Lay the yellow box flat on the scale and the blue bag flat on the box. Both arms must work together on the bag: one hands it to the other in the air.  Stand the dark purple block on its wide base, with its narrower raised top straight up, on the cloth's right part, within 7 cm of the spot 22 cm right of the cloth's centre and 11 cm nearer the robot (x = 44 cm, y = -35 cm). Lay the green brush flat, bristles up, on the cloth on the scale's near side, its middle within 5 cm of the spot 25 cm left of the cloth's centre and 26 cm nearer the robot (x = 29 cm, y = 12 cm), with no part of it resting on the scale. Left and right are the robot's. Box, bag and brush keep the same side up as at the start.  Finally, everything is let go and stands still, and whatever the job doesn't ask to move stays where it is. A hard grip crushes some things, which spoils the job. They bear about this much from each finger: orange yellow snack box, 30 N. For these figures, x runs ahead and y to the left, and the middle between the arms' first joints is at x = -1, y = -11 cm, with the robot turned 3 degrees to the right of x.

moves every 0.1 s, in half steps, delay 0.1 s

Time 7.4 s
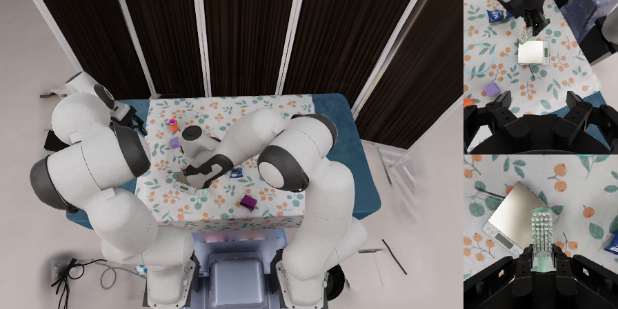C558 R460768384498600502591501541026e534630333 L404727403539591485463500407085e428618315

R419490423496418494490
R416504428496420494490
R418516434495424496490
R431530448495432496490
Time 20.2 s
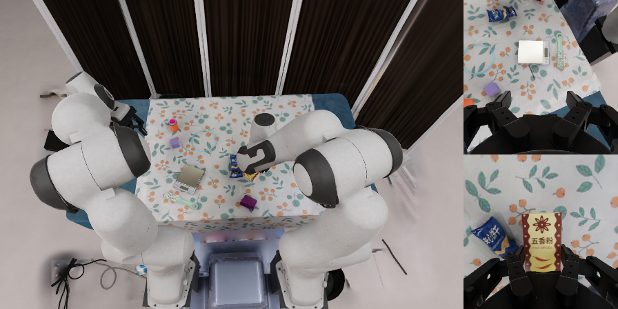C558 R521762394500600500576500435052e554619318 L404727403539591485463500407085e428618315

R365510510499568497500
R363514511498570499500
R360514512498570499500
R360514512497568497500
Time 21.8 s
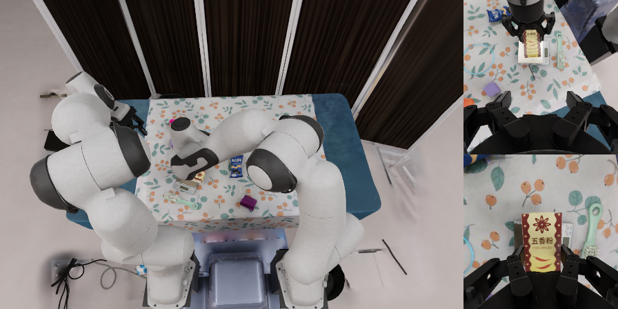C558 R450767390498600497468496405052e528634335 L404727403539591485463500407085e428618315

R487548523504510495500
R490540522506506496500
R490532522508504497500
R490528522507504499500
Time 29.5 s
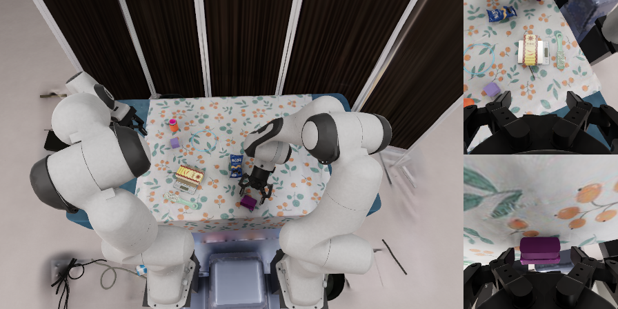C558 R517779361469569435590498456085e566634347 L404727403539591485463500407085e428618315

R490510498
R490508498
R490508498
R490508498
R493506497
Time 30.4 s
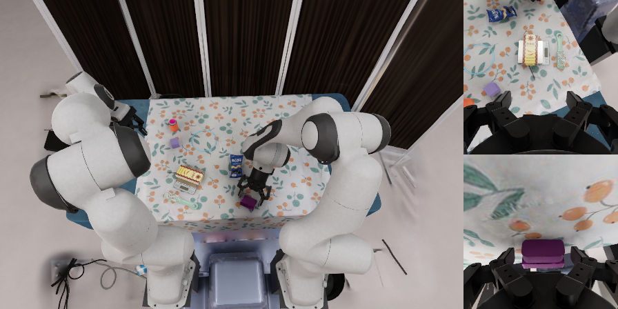C558 R515781360468571437589500455085e566634347 L404727403539591485463500407085e428618315

R502498501
R502498501
R502498501
R502498501
R502498501
R502498501
hold
R502498501500498500460
R502498501500498500460
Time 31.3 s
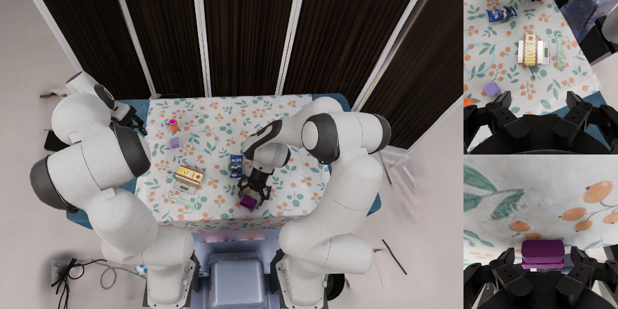C558 R515781361468571437589500455084e566634347 L404727403539591485463500407085e428618315

R502498501500498500460
R502498501500498500460
R502498501500498500460
R501498498498498499460
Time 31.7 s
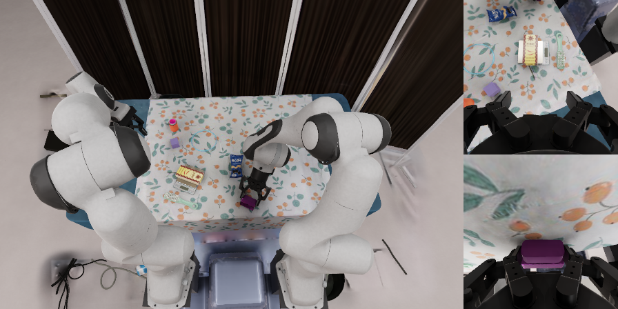C558 R515781361468571437589500455060e566634347 L404727403539591485463500407085e428618315

R508476506503498497460
R515452516509500495460
R530430531527500484490
R541416539545500475490
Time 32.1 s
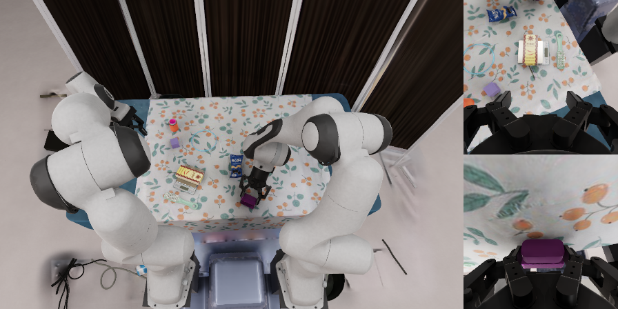C558 R516779363469573439589501455060e565632343 L404727403539591485463500407085e428618315

R556418550560500466490
R566428557569502459490
R575446561576504456490
R580464566576504456490
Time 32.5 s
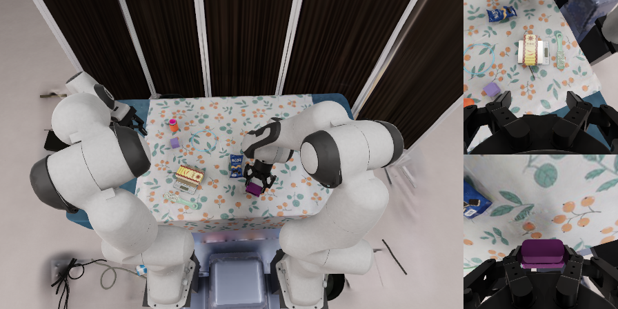C558 R522769373479590462590502456060e560621326 L404727403539591485463500407085e428618315

R583478567576504456490
R580488570573504457490
R575494572573504461490
R570498577574504464490
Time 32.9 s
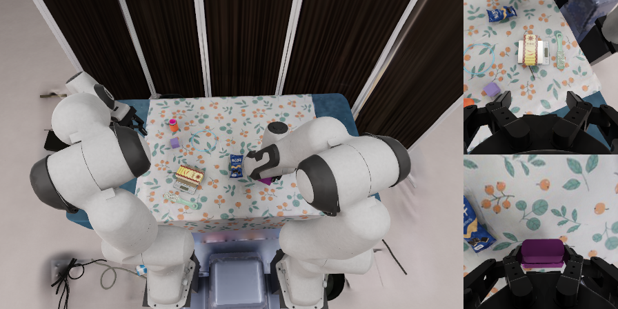C558 R535765385501600499590498457060e555617312 L404727403539591485463500407085e428618315

R571500586577504467490e552512555
R574500598585504464490e553516566
R576506608591502465490e553520580
R581514619597502466490e553526595
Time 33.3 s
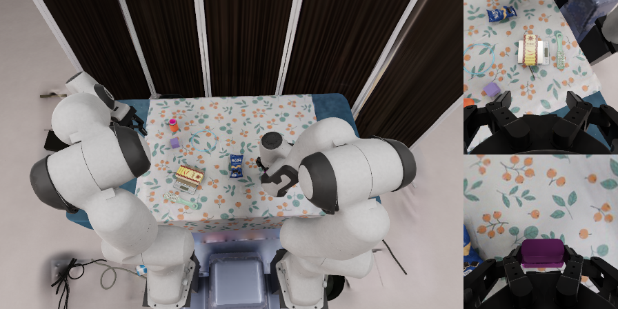C558 R542765390517597519590493457060e557617312 L404727403539591485463500407085e428618315

R586522628601502467490e553532608
R593530638603500468490e556540623
R584536642600500474490e558548633
R566540643597496481490e556556641
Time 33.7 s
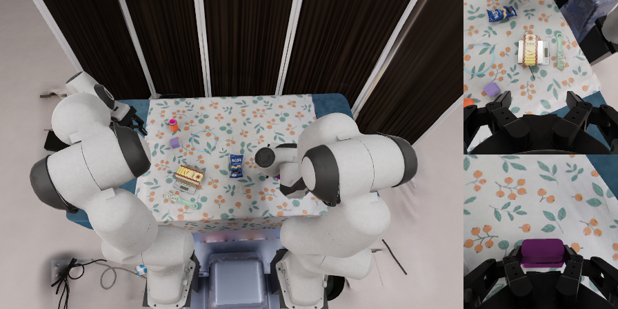C558 R549767392531588535589487456060e560618317 L404727403539591485463500407085e428618315

R540546633584496490490e554560640
R511552615566494500490e549562633
R485554584544496509490
R476552551522500510490
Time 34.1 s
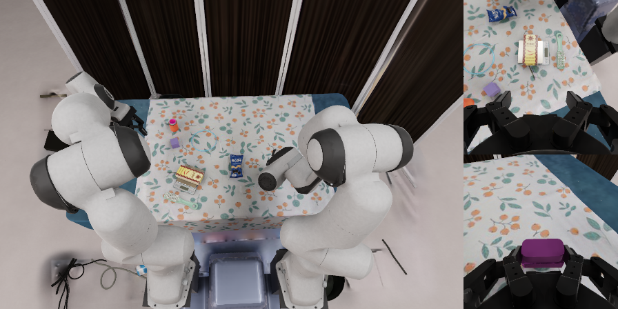C558 R559770405538568563589492455060e565622328 L404727403539591485463500407085e428618315

R482540534512502508490
R489530528508502506490
R493520525508502506490
R496514522507502503490
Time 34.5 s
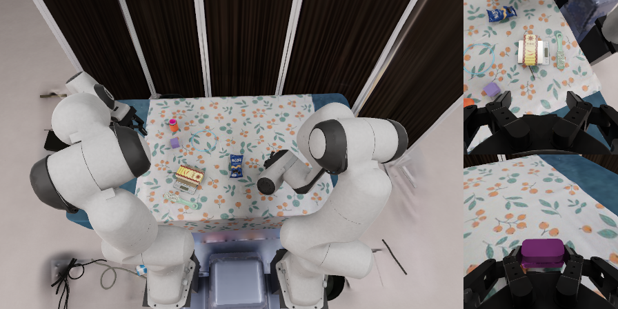C558 R556775407535567566589496455060e568626336 L404727403539591485463500407085e428618315

R499510522507502503490
R497510521507502503490
R497508521507502503490
R497508521507502503490
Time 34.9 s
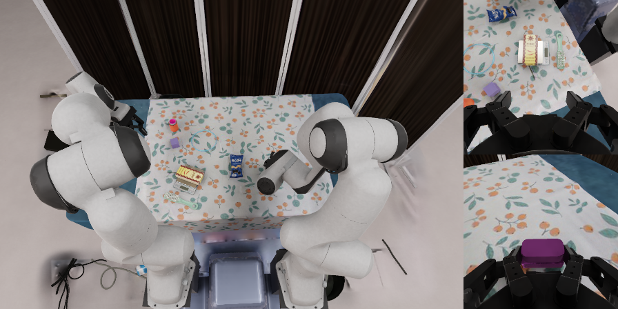C558 R556776408535566566589497455060e568627337 L404727403539591485463500407085e428618315

R497510516505502503490
R498510510
R499506506
R499502502
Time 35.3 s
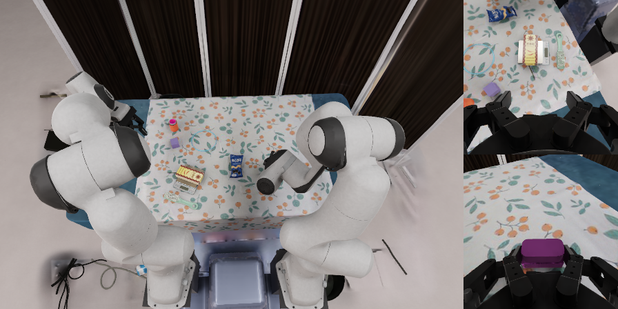C558 R556777410535565567589499455060e568628339 L404727403539591485463500407085e428618315

hold
R501496498
R501496498
R501496498
R501496498
R501496498
R501496498
R501496498
R501496498
R501496498500500500525
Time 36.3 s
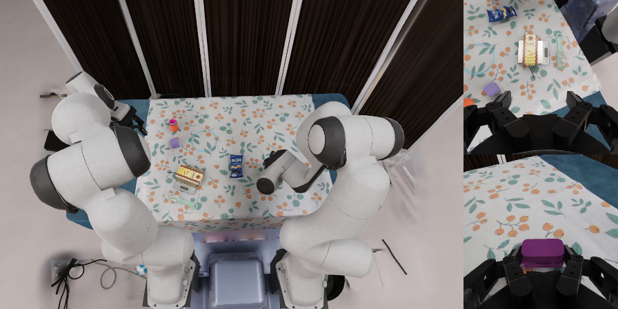C558 R556778410535565567589499454060e568629340 L404727403539591485463500407085e428618315

R501494498500500500525
R501494498500500500525
R501494498500500500519
R492474483500500500511
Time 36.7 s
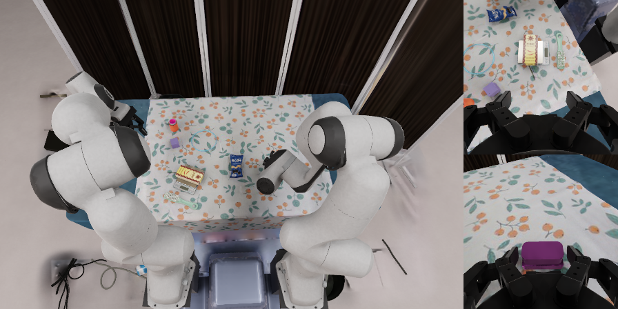C558 R556777410535565567589499454078e568629339 L404727403539591485463500407085e428618315

R483456470
R458438463483494508500
R437424460469490514500
R420426478454482518500
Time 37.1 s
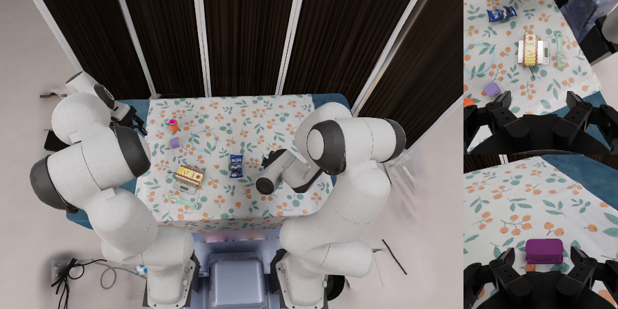C558 R552774407533568565589500455085e566625334 L404727403539591485463500407085e428618315

R417432494449480520500
R439452509459482516500
R443474518461484517500
R457492517466486515500
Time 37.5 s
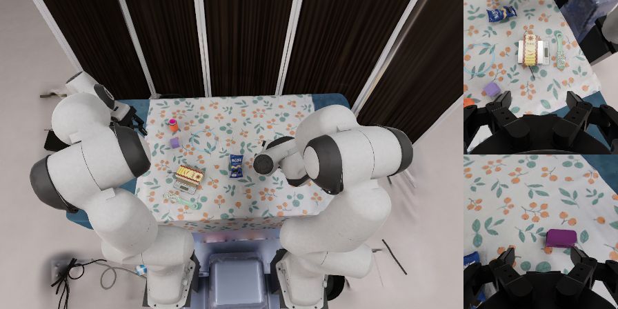C558 R541764405522583551593498462085e561620323 L404727403539591485463500407085e428618315

R450500518462484515500
R450502523466484517500
R441502528463482518500
R441504528465482519500
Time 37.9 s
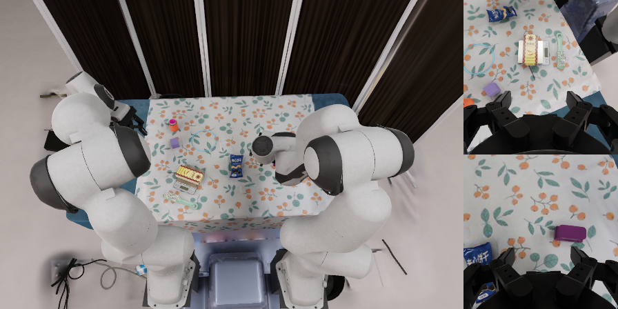C558 R536762406517591537594496467085e562620322 L404727403539591485463500407085e428618315

R427506534458480520500
R437508530466482517500
R423508537454480518500
R411508540444478520500
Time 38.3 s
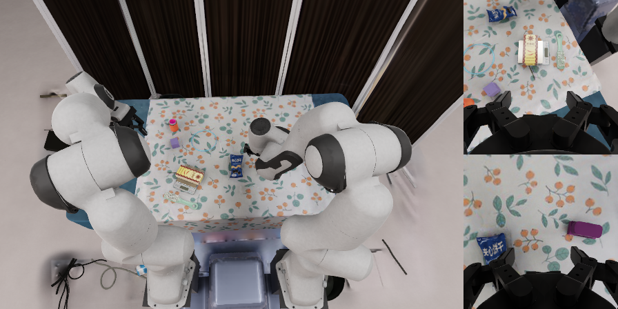C558 R528762408510597521596496474085e563621326 L404727403539591485463500407085e428618315

R394508548434476523500
R381510557428476526500
R378522558426476527500
R379536556423478528500e528658683
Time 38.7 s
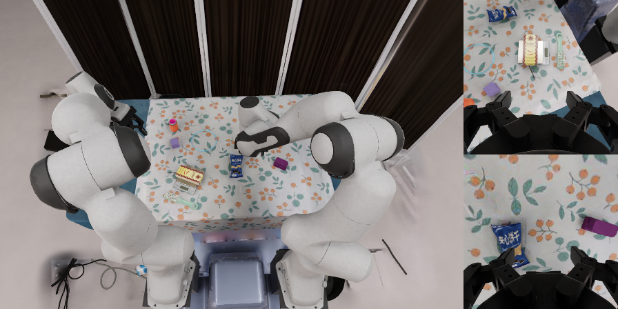C558 R518760411509599494598491486085e567628338 L404727403539591485463500407085e428618315

R400556544433482526500e508658663
R424570535443486522500
R452562526460492519500
R468544521475496517500
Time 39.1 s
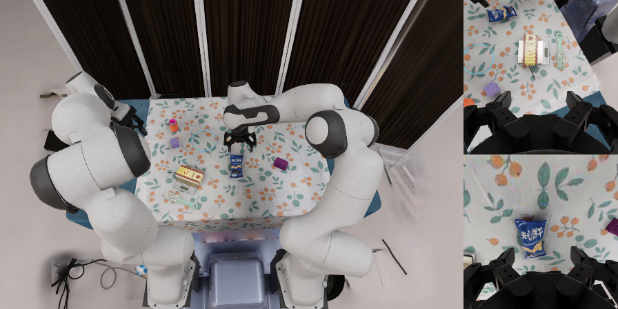C558 R506765415505594466600493496085e569643356 L404727403539591485463500407085e428618315

R478522519485498513500
R485506517490500511500
R487500514493498510500
R488500512495498511500
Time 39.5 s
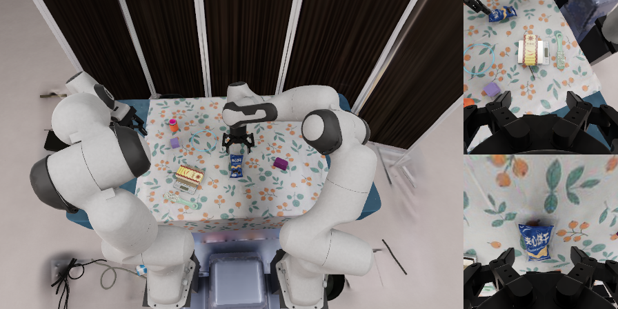C558 R505769416503591460600495497085e569651362 L404727403539591485463500407085e428618315

R490504508496500509500
R493508506497500505500
R497510501
R498506499
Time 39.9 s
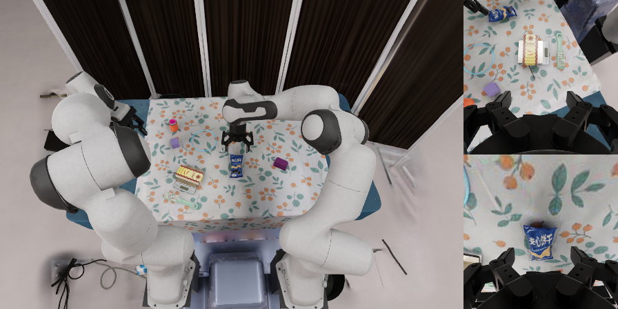C558 R503769417500591458600499498085e569652362 L404727403539591485463500407085e428618315

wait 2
R502496501
R502496501
R503496499
R503496499
R503496499
R503496499
R503496499
R503496499
R499522488
R496550476
R495566469
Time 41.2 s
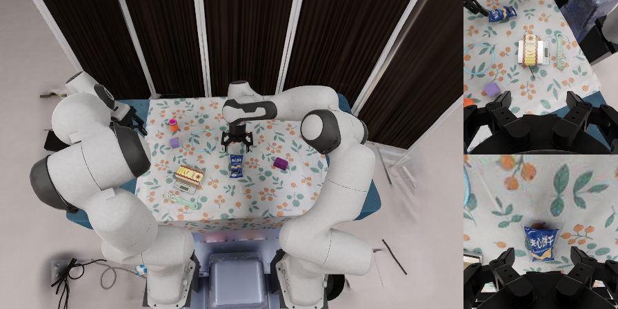C558 R503770417500591458600499498085e569653363 L404727403539591485463500407085e428618315

R495576467
R494570475
R494560484
R494542495
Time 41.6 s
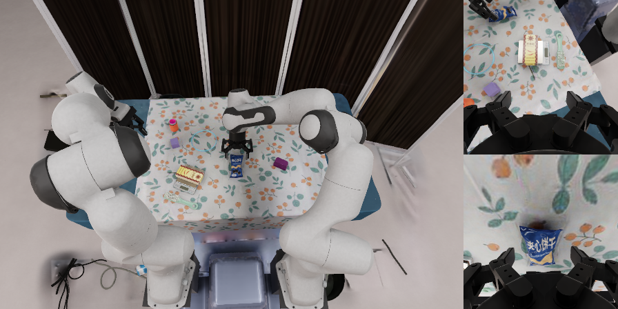C558 R503777412500590456600499499085e568654364 L404727403539591485463500407085e428618315

R493530501
R494522504
R494520504
R496520505
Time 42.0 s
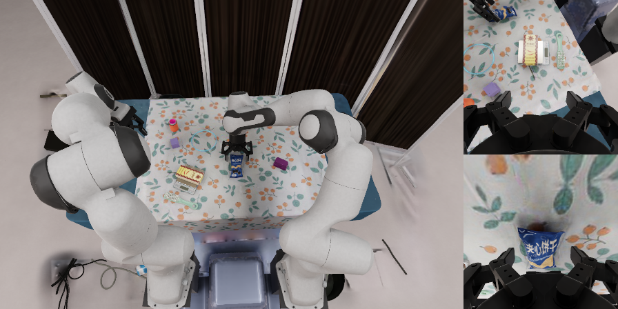C558 R503779411500590456600500499085e569655364 L404727403539591485463500407085e428618315

R495518502
R496514500
R496508500
hold
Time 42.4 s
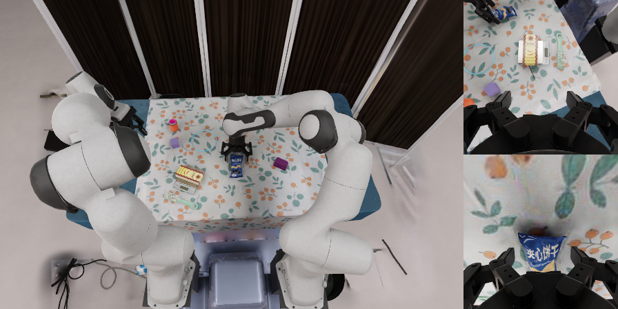C558 R502781412500591458600499498085e569656365 L404727403539591485463500407085e428618315

hold
hold
R499496502
R499496502
R499496502
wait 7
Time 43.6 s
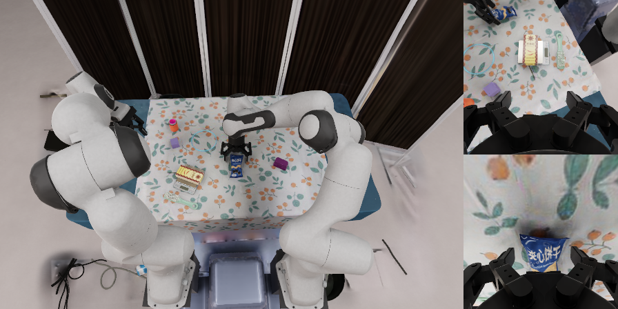C558 R502782412500591458600499498085e569656365 L404727403539591485463500407085e428618315

hold
R503500499498500499460 L509502500500498500500
R503500499498500499460 L520502500
R503500499498500499460 L538504500500494500500
R503500497498498499460 L551506499500494500500
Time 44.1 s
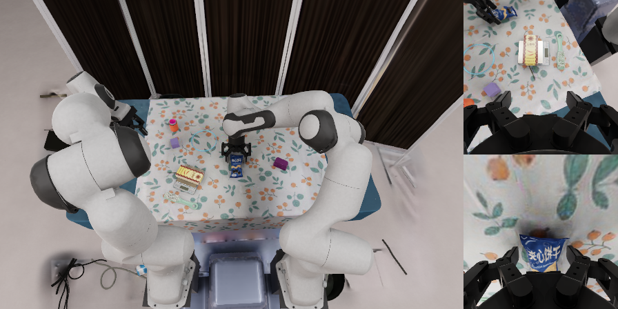C558 R502782412500591458600499498069e569656365 L405727403539591484463500407085e428618315

R502500496498498499460 L570510497500492500500
R502502496498498499460 L581512496503490499500
R502478496498500499460 L590512496503486499500
R502452496498500499460 L594512493505486498500
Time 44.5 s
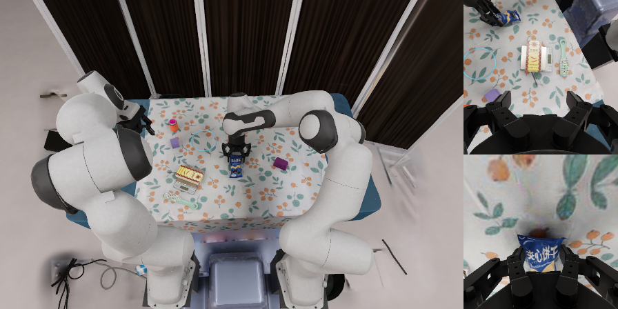C558 R502781412500591458600499498052e569656365 L414728404539591484466498406085e429617314

R496434494500524500460 L596512492505486498500
R494418495500546500490 L595512491505486498500
R490418489500568500490 L595510491504484500500
R489424482500578500490 L595510491504484500500
